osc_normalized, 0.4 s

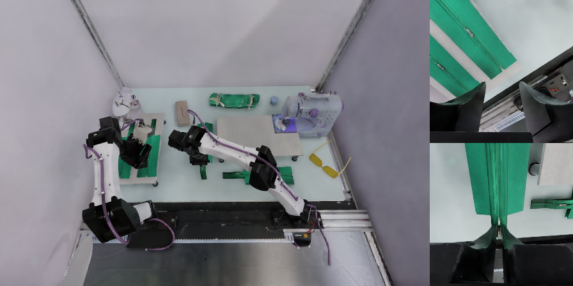R 219 92 118, 34 -8 -94, -1 -100 9, 8. L 202 337 182, 33 -28 -90, -58 -81 4, 54. Camera -183 19 958, 51 2 -86, 0 -100 -2

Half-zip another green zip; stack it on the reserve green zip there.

[0.022, -0.326, 0.141, 0.002, -0.088, 0.083, 0.95, -0.089, -0.108, -0.027, 0.111, 0.107, -0.267, -0.25]
